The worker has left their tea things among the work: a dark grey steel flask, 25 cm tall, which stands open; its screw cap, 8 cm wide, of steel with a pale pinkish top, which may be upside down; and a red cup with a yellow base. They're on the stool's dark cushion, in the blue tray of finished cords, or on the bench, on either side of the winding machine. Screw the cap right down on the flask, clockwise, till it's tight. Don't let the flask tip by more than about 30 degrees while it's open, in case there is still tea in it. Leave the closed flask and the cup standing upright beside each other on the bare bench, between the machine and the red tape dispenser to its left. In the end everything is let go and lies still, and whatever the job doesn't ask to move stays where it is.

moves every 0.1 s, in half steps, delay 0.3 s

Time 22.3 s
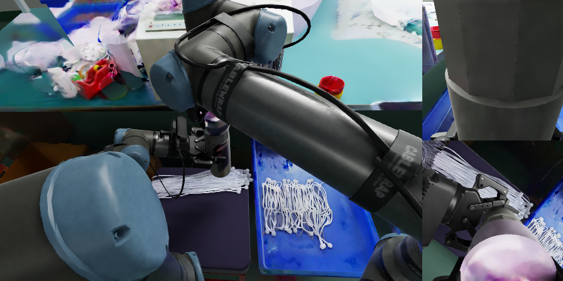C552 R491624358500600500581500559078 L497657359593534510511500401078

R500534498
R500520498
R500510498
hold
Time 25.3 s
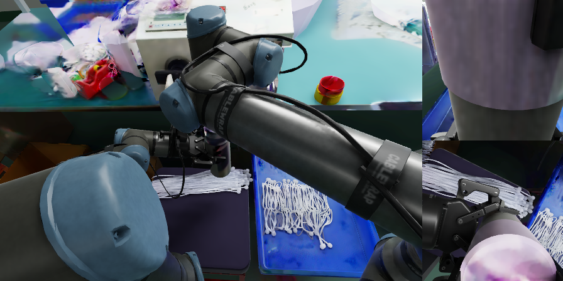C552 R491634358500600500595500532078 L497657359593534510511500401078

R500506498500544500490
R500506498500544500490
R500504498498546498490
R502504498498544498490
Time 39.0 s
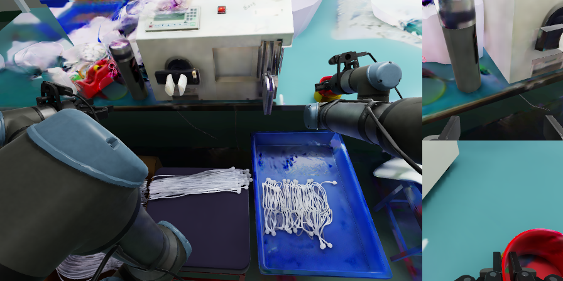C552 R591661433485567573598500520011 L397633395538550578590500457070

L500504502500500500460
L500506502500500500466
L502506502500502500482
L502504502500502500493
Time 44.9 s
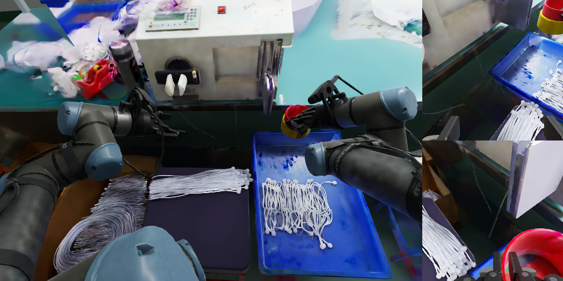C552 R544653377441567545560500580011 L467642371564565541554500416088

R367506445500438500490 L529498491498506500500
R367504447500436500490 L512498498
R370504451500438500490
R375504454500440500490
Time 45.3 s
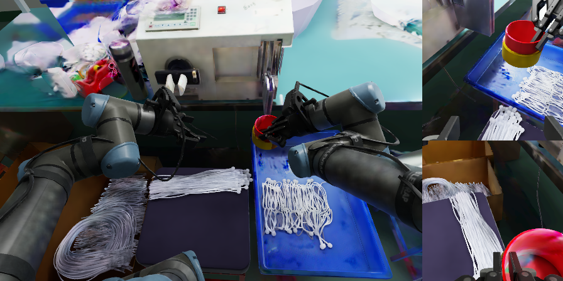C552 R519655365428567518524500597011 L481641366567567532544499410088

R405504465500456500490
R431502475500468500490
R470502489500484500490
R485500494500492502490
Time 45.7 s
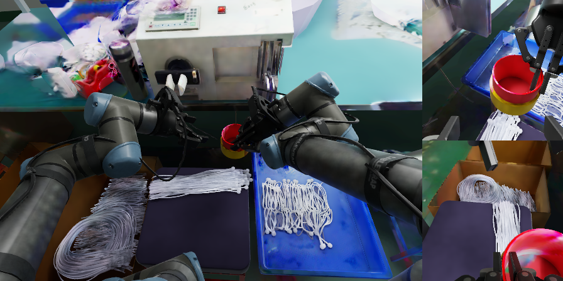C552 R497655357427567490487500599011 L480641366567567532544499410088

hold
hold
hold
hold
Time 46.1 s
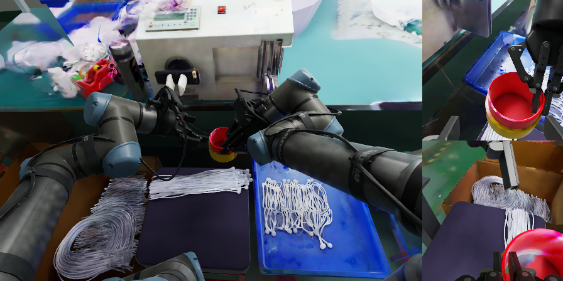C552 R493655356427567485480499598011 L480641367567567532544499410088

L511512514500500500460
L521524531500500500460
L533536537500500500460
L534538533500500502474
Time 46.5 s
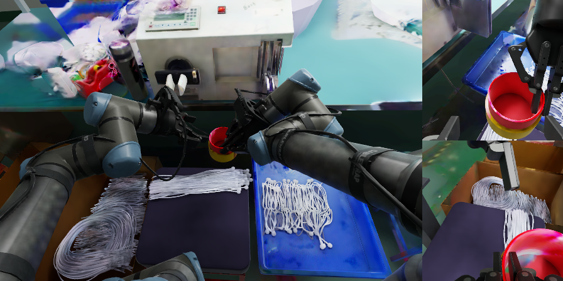C552 R493656356427567485480500598011 L480641367567567533544500410087

L532536523500500500490
L531534515
L528530509
L530528509
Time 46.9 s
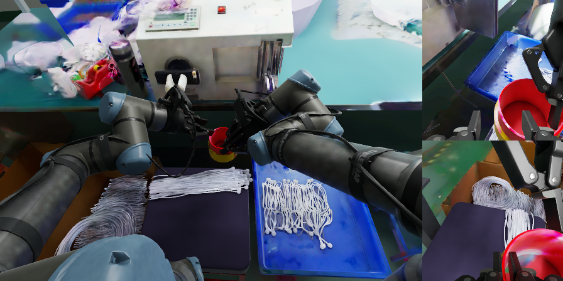C552 R493656356427567485480500598011 L486648374567567533544500410045

L526526508
L524524508
L513516504
L506510501
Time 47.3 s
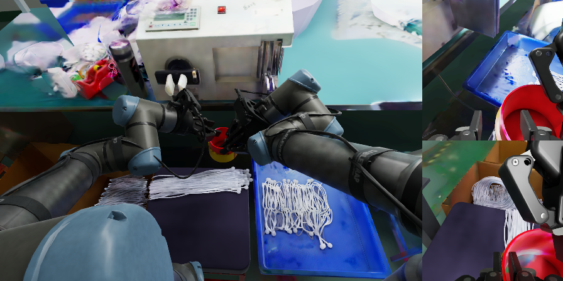C552 R493656356427567485480500598011 L491652376567566533544500410045

L502502498498500502460
L502502498498500502460
L502500498498500500460
L502500498500500500473
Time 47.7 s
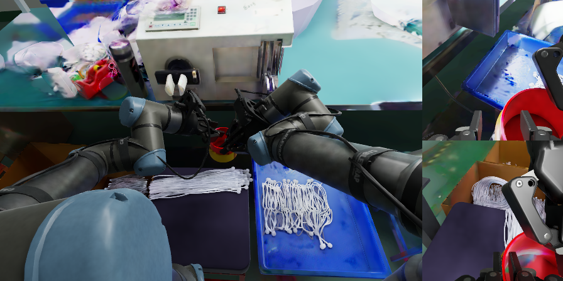C552 R493656356427567485480500598011 L493654377567567533544500410044

L500502500500500500489
L498502500500500500490
L498500500500500500490
L498500500500500502490
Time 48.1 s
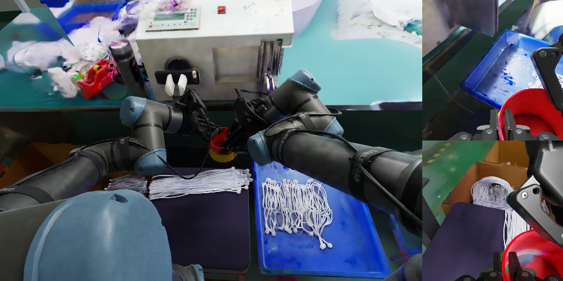C552 R493656356427567486480499598011 L493654377567567532544499410010

hold
hold
hold
hold
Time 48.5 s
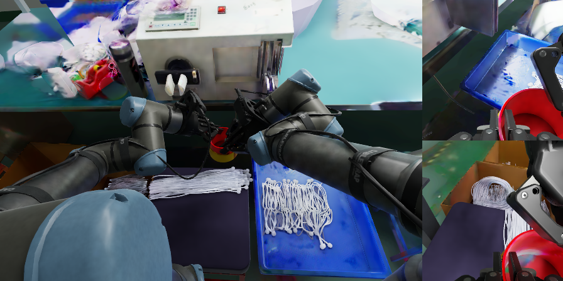C552 R493656356427567486480500598011 L493654377567567532544499410010

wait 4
R500500500500500500528
R500500500500500500528
R500500500500500500528
R500500500500500498519
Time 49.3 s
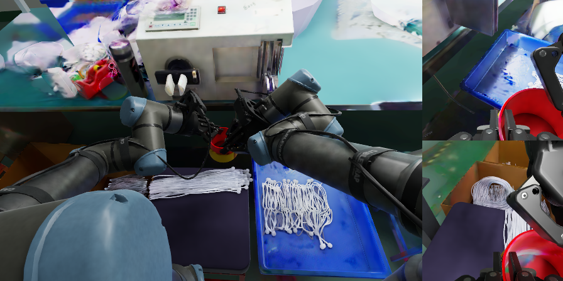C552 R493656356427567486480500598011 L493654377567567532544499410010

R500500500500500498505
hold
hold
hold
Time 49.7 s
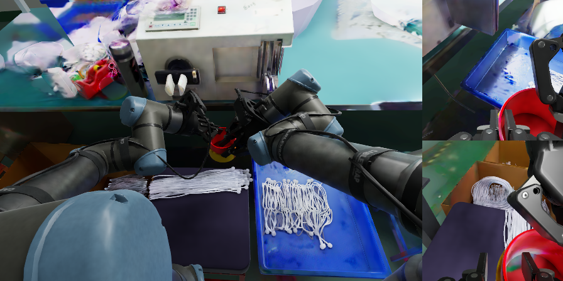C552 R493656356427567485480500598039 L493655377567567532544499410010

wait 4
R517486503
R534470506
R564444509500506500500
R581430509500512498500
R596422502501528494500 L473500511500494500491
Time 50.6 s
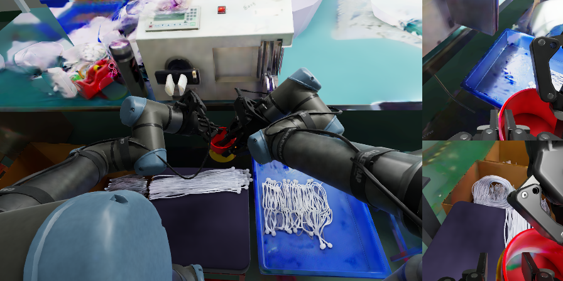C552 R496653356428567485480500598039 L493654377567567532544500410010

R597424496500542490500 L447498521500488500491
R594432490500548488500 L403498537500478500491
R588438491500544488500 L380498545500474498491
R566456493499532492500 L359498552500470498491
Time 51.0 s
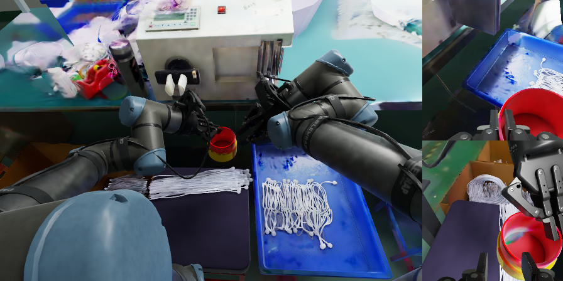C552 R512640357429570497496500600039 L489654379565567535547500412010

R548468494499524494500 L359496554500468498491
R522488498500510498500 L357496555500468500491
R510496498 L357496555500468500491
R502504500 L355498555500468500491
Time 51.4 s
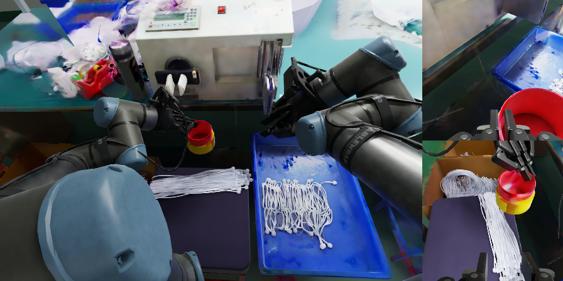C552 R524630356434574512518500598039 L465653387559567546562499422010

L355498555500468500491
L355498555500468500491
L355496555500468500491
L355498555498468500491
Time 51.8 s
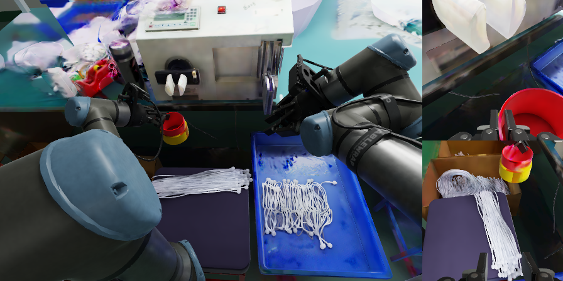C552 R526629356434574514520499598039 L439653398548567557577499436010

L355498555498468500491
L355498555500468500491
L355498553500468500491
L355498553500468500491
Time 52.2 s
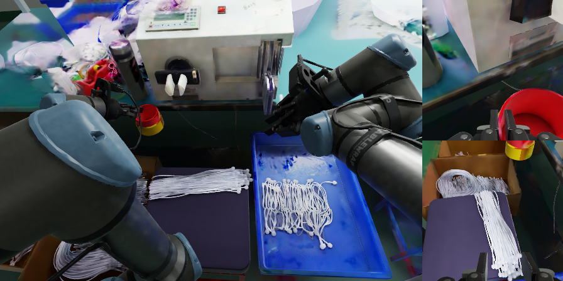C552 R526629356434574514520500598039 L413652408535567565588499453010

L355498553500468500491
L358498559500468498491
L361500564500468498491
L383502589500472500491
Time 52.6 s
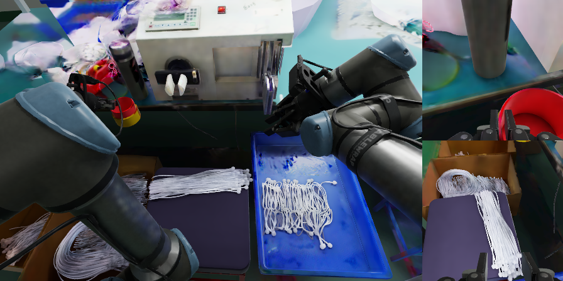C552 R526630356434574514520500598039 L386651418521567571596499472010

L403506610500476500491
L456510633500486500491
L494514641500492500491
L521528622
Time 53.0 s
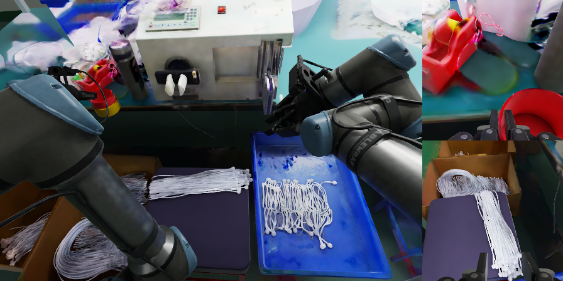C552 R526630356434574514520500598039 L364650434508567574600499490010

L517538599
L509550551
L504550522
L500540498
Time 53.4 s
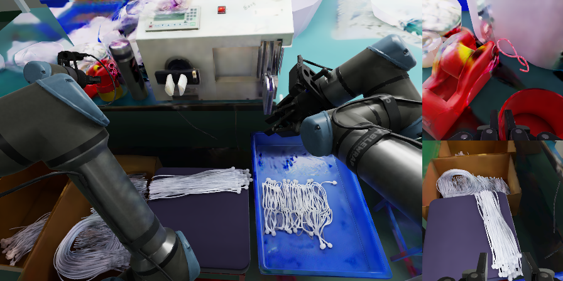C552 R526630356434574514520500598039 L364654456505567574600499494010

L500532498
L500516500
L500512500
L500508498
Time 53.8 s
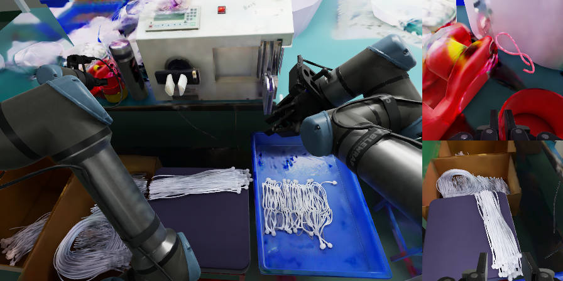C552 R526630356434574514520500598039 L364660459505567574600500494010

L500508498
L500508498
L500508498
L500508498
L500508498
L500508498498500498530
L500508498498500498530
L500508498498500498530
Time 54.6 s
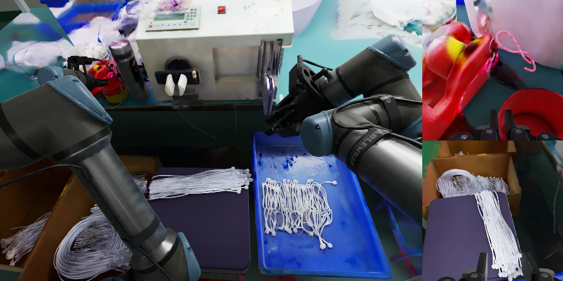C552 R526630356434574514520500598039 L364661459505567574600500494010

L500506500500500500518
L500504500500500500505
hold
hold
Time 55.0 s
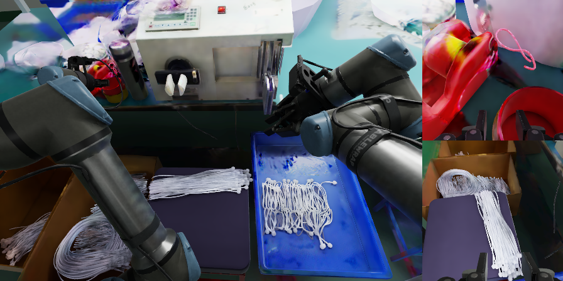C552 R526630356434574514520500598039 L364662459505567574600499494040

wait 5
L498480476
L496458454
L492424414
L490406394
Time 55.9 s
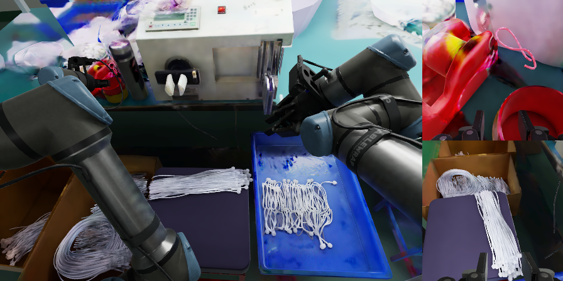C552 R526630356434574514520500598039 L364662458506567574600499494040

L489402376
L491406378
L494428404
L494446430
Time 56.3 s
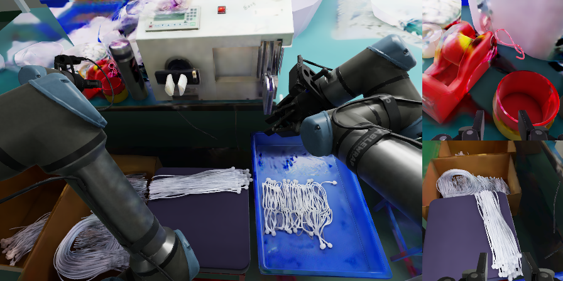C552 R526630356434574514520500598039 L363647440506567574600499494040

L497474468
L498486486
L500496500
hold
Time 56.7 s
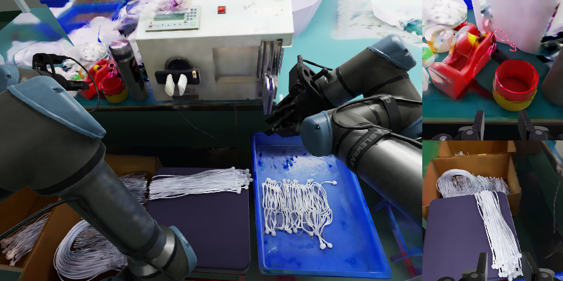C552 R526630356434574514520500598039 L362637426505567574600499494040

hold
hold
hold
hold
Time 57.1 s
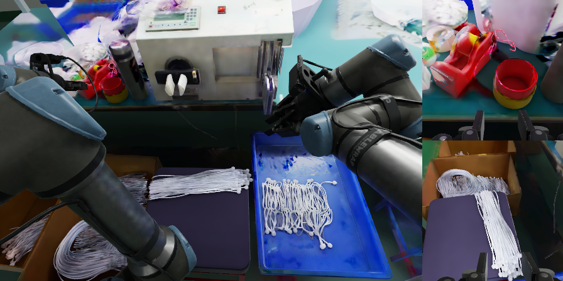C552 R526630356434574514520500598039 L362637426505567574600499494040

hold
hold
hold
hold
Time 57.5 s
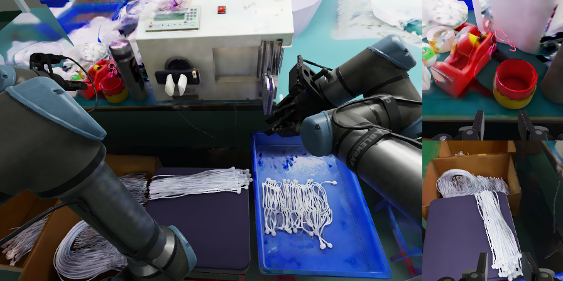C552 R526630356434574514520500598039 L362637426505567574600499494040

hold
hold
hold
hold
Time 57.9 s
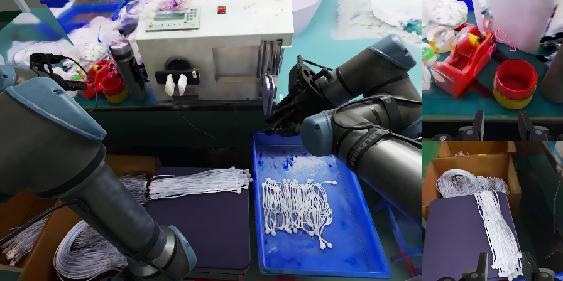C552 R526630356434574514520500598039 L362637426505567574600499494040

done
